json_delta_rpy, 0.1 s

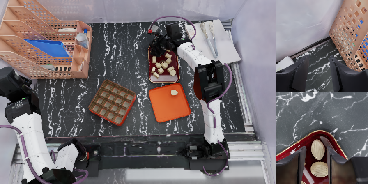R 555 -70 27, 40 64 -66, 84 -54 -1, 37. L 259 518 245, 47 78 -42, 88 -46 13, 40. Camera -10 23 894, 34 0 -94, -1 -100 -1

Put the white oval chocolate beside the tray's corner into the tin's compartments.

{"right": {"grip": 0.15}, "left": {"grip": 0.44}}
